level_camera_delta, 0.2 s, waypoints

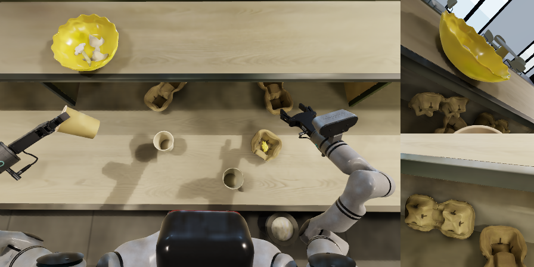R 308 675 285, -23 56 79, 96 -2 29, 64. L -363 527 208, 56 34 76, 70 -68 -22, 3. Camera 858, -1 96 29, 100 1 0

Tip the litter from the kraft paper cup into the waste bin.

L498567468510511533498
